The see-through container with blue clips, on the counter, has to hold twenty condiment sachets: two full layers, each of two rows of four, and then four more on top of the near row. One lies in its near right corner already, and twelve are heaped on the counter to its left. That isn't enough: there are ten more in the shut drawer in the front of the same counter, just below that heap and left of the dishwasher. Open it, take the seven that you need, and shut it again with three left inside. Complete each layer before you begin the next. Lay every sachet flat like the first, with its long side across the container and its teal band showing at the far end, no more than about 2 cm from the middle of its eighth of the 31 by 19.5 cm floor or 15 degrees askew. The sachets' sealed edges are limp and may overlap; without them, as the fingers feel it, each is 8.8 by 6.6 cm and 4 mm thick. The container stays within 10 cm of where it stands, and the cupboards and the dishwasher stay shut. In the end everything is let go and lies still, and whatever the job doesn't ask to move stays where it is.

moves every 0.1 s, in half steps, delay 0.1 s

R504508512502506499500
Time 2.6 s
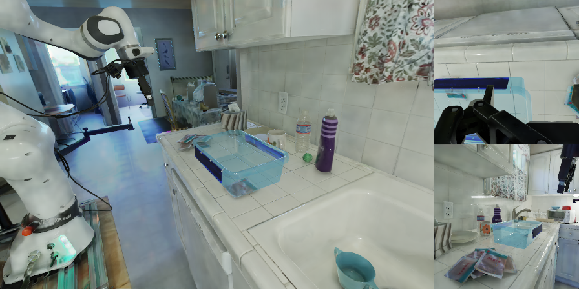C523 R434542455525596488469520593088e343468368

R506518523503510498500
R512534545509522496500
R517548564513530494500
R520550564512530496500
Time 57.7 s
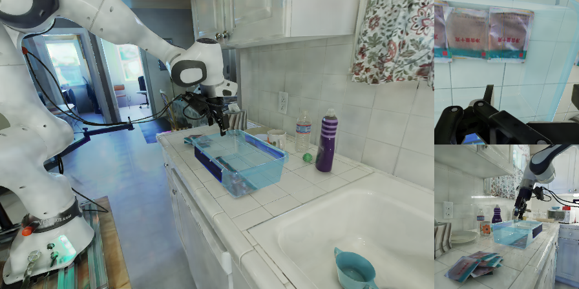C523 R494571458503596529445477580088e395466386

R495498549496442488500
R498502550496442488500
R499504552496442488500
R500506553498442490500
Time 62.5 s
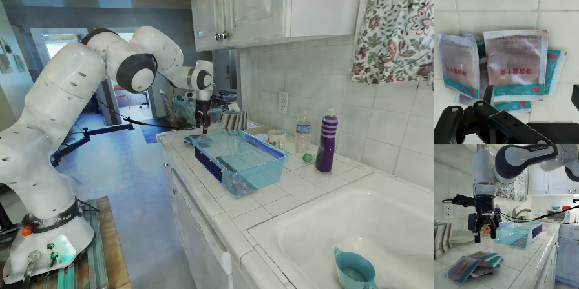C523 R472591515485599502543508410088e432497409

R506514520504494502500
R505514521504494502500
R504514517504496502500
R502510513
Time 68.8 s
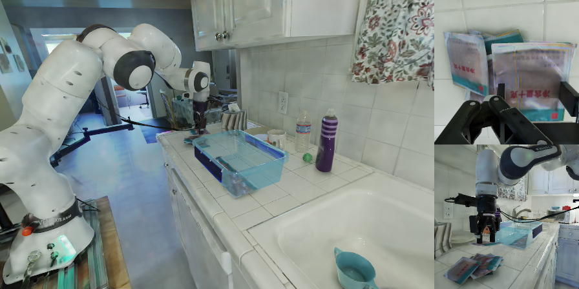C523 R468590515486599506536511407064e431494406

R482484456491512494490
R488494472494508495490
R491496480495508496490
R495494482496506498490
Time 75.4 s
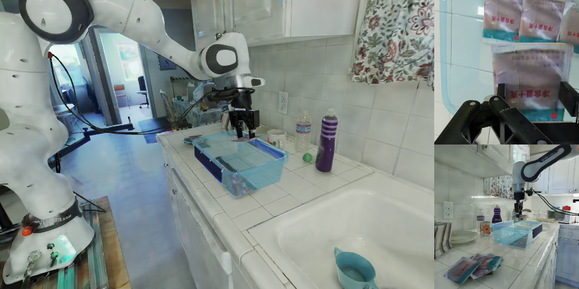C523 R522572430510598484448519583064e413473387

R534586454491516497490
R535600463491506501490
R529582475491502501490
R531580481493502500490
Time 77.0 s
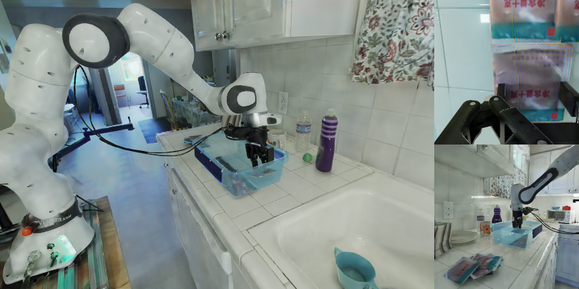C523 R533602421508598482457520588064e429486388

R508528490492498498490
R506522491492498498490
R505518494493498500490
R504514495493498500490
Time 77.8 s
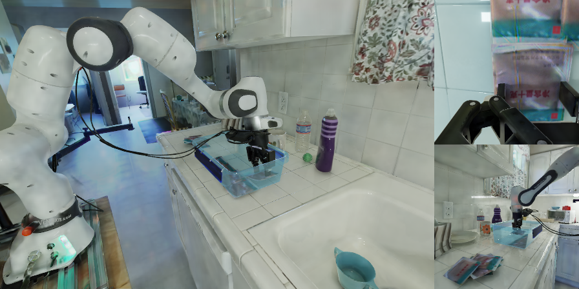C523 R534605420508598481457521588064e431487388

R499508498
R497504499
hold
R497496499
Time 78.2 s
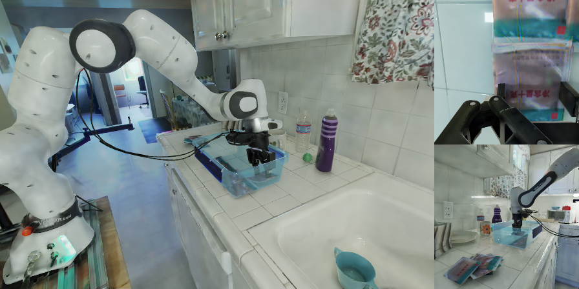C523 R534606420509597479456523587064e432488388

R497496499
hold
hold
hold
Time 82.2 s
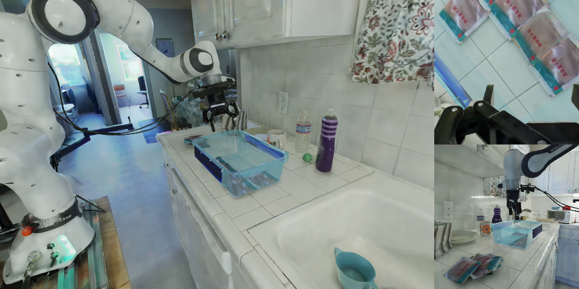C523 R501572459519595477404523518088e408472394

R472496573486446515500
R475496576486446515500
R476496578486446515500
R476496578484446516500
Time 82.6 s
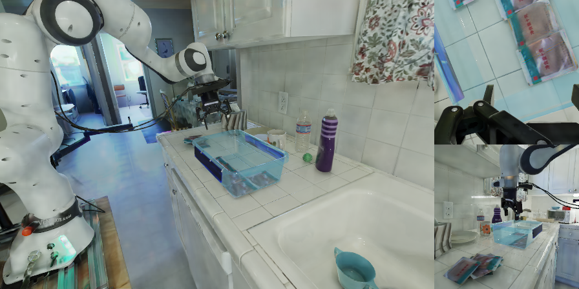C523 R495572469521595476402519490088e408473397

R474498579484446516500
R474498579484448516500
R475498580484448516500
R475500580484448516500
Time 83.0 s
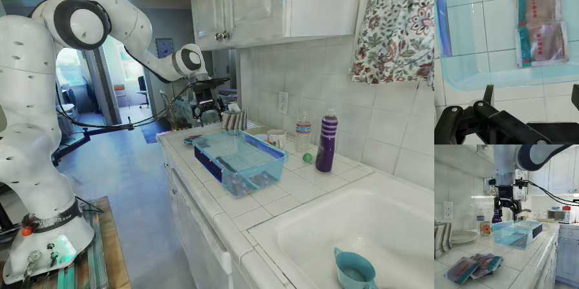C523 R489572479523594475408512463088e409475401

R475502580483448517500
R475506580483448517500
R475510580483448517500
R476516582483448517500
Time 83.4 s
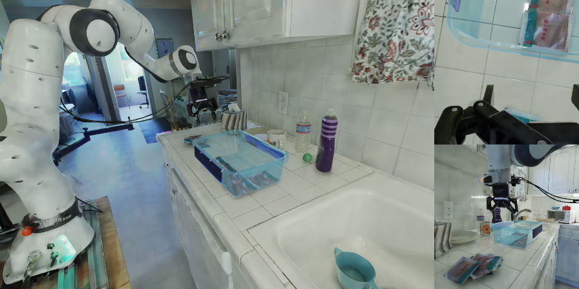C523 R483572489525593473421504439088e411478406

R476520582481448518500
R478524581481448518500
R478528581481450518500
R479532578481450518500
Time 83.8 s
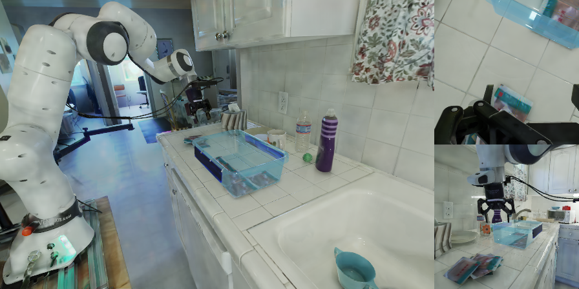C523 R478574500527592472440494420088e414483412

R479534578481450518500
R479536578479450519500
R477536579478450518500
R477536579478450518500
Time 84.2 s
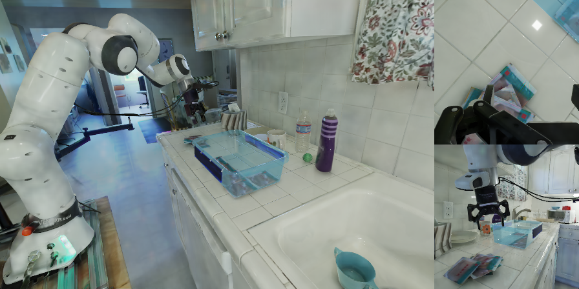C523 R473579510529591472463483409088e416489419

R476538578479450519500
R476538578479452519500
R476538575478452520500
R475540576476452519500
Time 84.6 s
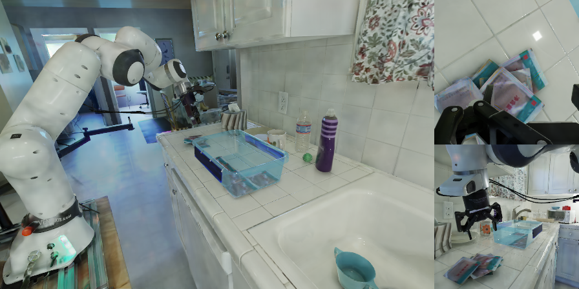C523 R468583520531591471489473404088e416497428

R475542576476452519500
R475544576476452519500
R475544576476452519500
R478550566476456519500
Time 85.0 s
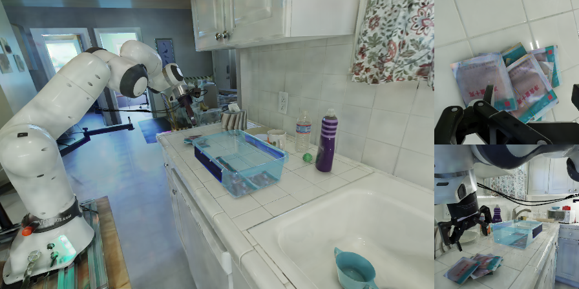C523 R463587531532590470516464408088e413507437

R481554557477460516500
R488552542480470514500
R495552525487482509500
R501550512491490508500
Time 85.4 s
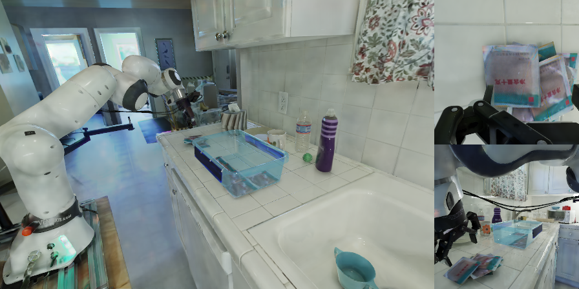C523 R460593539533589469535458417088e409519445

R504542499493496505500
R507536495495498503500
R504530499
R503530501
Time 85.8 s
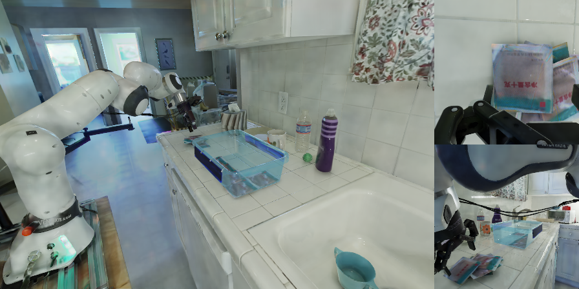C523 R460598539532589468537457418088e408523447

R503532501
R504534499
R504532499
R503526498
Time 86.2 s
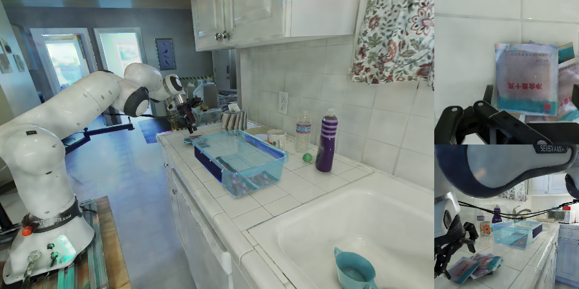C523 R460601539532589468538457418088e408524447

R503520498
R503516498
R503516498
R503516498
R502514499
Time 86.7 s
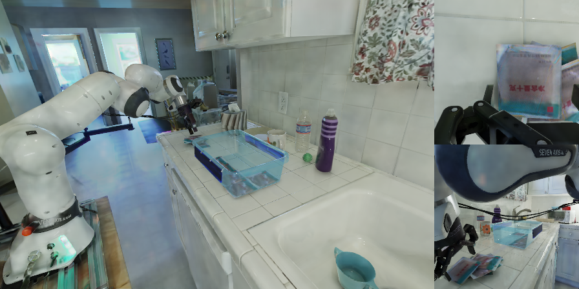C523 R460602539532589468538457418088e408525447

R498510501
R497504502
R495500503
R496496505
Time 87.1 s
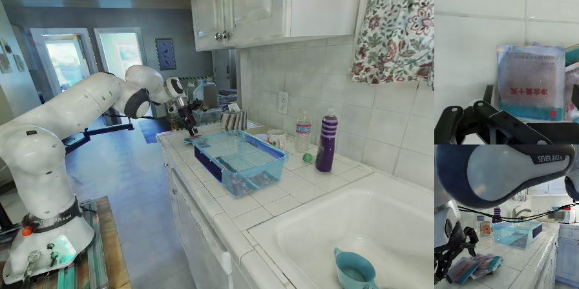C523 R460604539532589467538456419088e408526447

R498496504
hold
hold
R498502497
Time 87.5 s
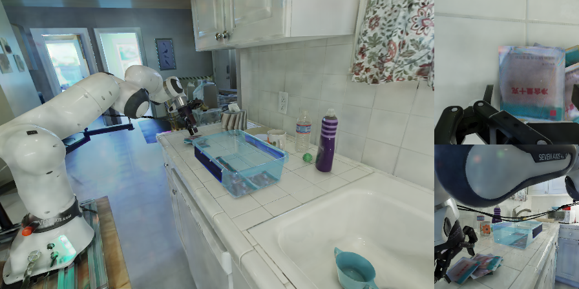C523 R460603540533589467539456419088e408526448

R498502497
R498502497
R498500497
R498500497
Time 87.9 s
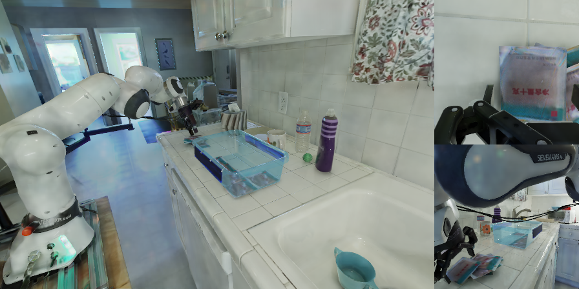C523 R460604540532589467539456419088e408526448

R498498497
hold
R504502495497498499500
R507506493
R512508492498498497500
R510508493
R507506495
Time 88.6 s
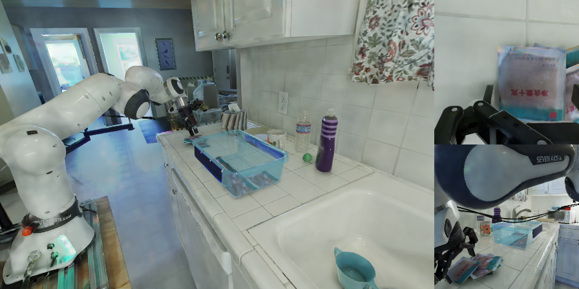C523 R461604539532589467539456419088e408527448

R505504497
R503504498
R503502498
R504502499
R504502499
R506500501
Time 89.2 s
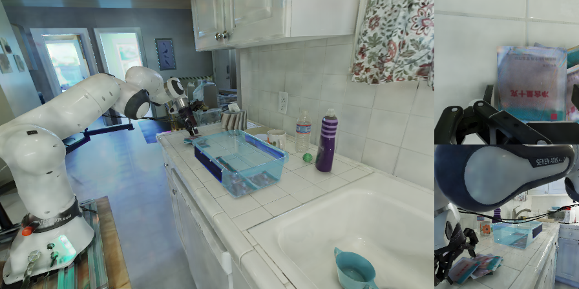C523 R461605538532588466539455420088e408527448

R506498501
R507496500
R504496499
R503496498
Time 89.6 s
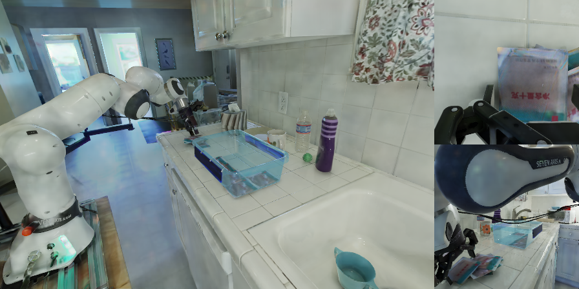C523 R462605538533588467539455420088e408527448

hold
hold
hold
hold
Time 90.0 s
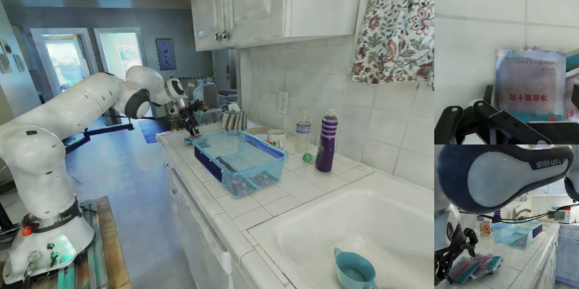C523 R462605538533588467539455420088e409526447

hold
hold
hold
hold
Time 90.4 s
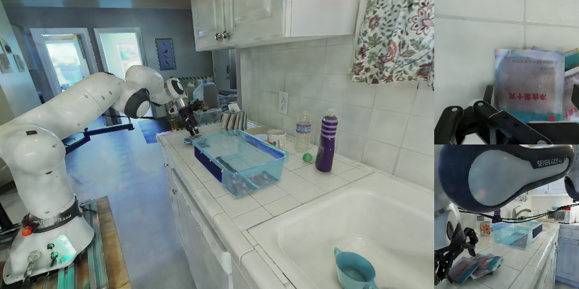C523 R462605538534588467539455420088e409526447

R498502501500500500468
R498502501500500500468
R498502501500500500470
R498502501500500500480
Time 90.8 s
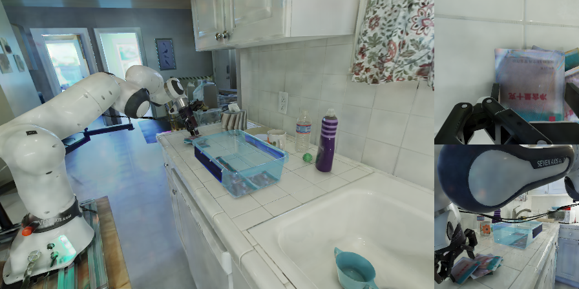C523 R462605538534588467539455420071e409526447

R498500501500500500490
R498502501500500500491
R498502501500500500491
R498502501500500500492
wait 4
R500488500
R499476498
R493450486506506501490
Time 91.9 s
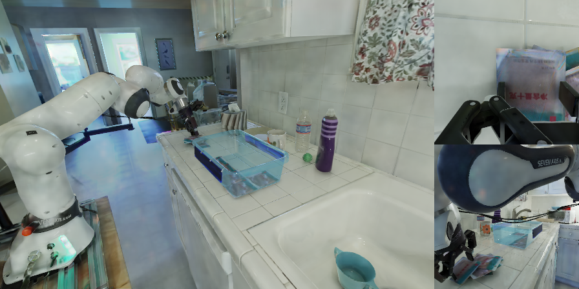C523 R462605538534588467539455420064e409525447

R485426471512512504490
R475410449517520507490
R468406430522524511490
R469424427520522511490
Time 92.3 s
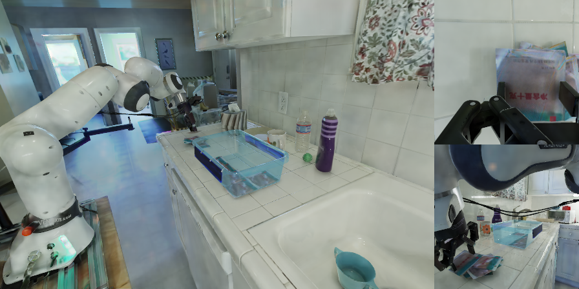C523 R460596538531591471534461414064e411517443

R473444429514518510490
R479472444506512505490
R481492462502506503490
R485500479
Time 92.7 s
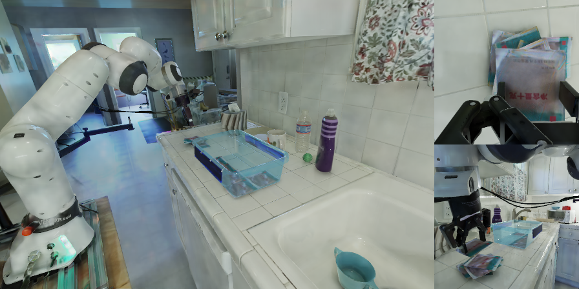C523 R458587530526593476528469409064e416502432

R486502487
R493498493503504505490
R495494493503504505490
R501492494
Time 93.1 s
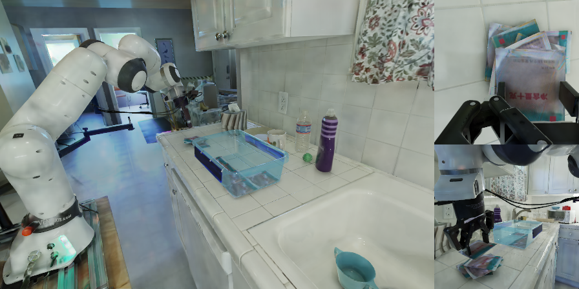C523 R456588529526594476528469409064e416500431

R502492496
R499496498
hold
hold
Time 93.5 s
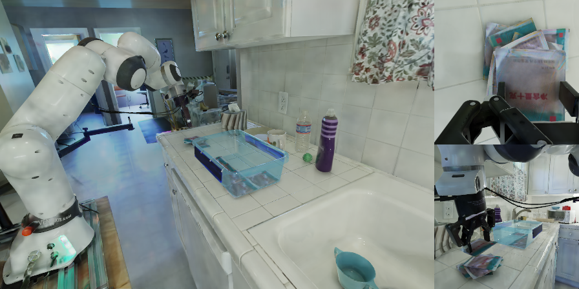C523 R456587528524594476527470408064e416499430

hold
hold
hold
hold
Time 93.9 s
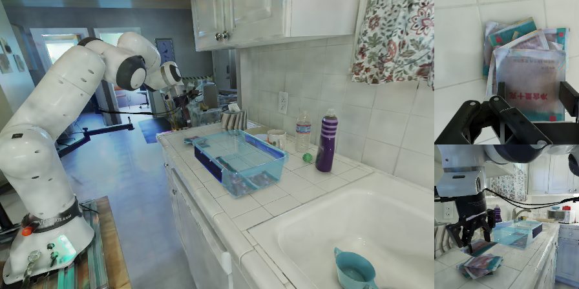C523 R456588528524594476527470409064e416499429

hold
hold
hold
R502498503
R504498502
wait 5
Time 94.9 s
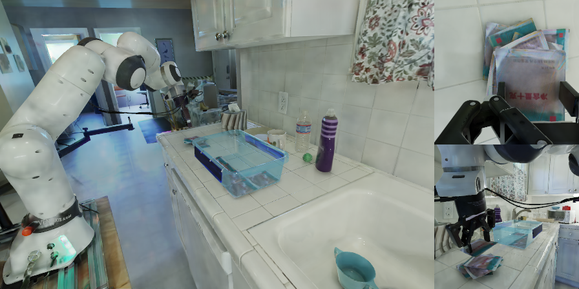C523 R456587528524594476527470409064e415499430

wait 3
R503500493500506500490
R506498488502510499490
R517490471508524497490
R524482457513538494490
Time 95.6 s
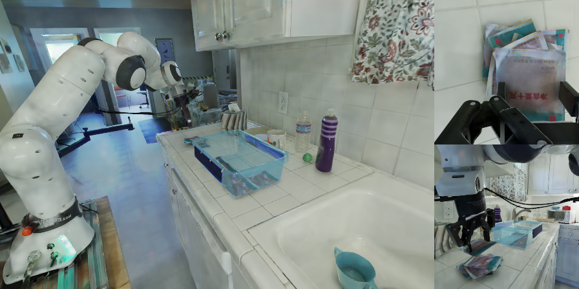C523 R457587528524594476526470408064e416499429

R531474442516548491490
R533472431518552490490
R530472423518554490490
R527474420516554489490
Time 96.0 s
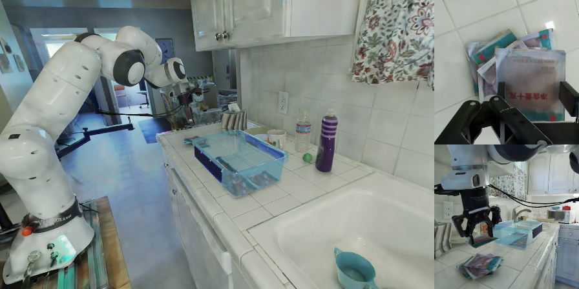C523 R462584523520596478504477403064e417495425

R525476420515554490490
R524476418515554490490
R523478421515554490490
R523478421515554490490
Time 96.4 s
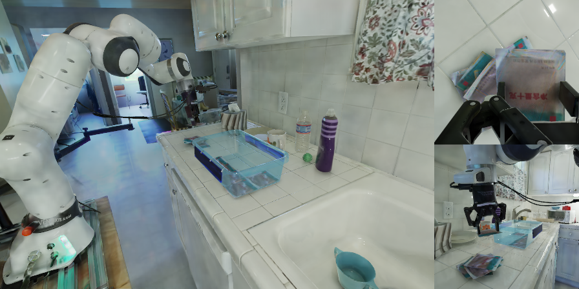C523 R468580514517597481477485404064e417488417

R522478419512556489490
R520478420512556489490
R520480420513556491490
R521482422513556491490
